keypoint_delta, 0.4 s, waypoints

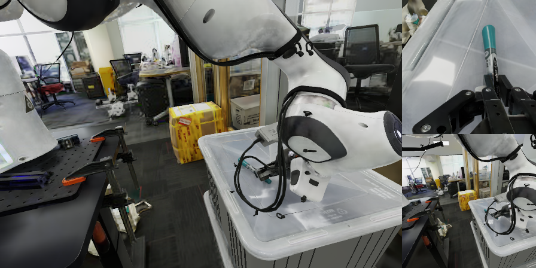R 148 360 488, -37 64 67, 87 -1 49, 15. Camera 380, -4 41 91, 100 9 0

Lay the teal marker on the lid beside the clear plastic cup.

R500500500509500505492500495
